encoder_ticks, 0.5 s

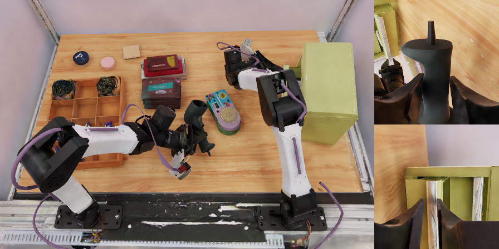R joints 18 138 93 3 74 -38, 514 -322 72, 47 -86 -19, -7 -25 97, 17. L joints -46 93 41 8 33 113, 237 -36 75, 2 -81 -58, -11 58 -81, 35. Camera -187 -27 936, 48 3 -88, 1 -100 -3
2247,3624,3105,2084,2894,1613,17,1526,3107,2517,2135,2426,3332,35

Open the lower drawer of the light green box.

2251,3622,3106,2077,2891,1613,40,1526,3107,2517,2135,2426,3332,0
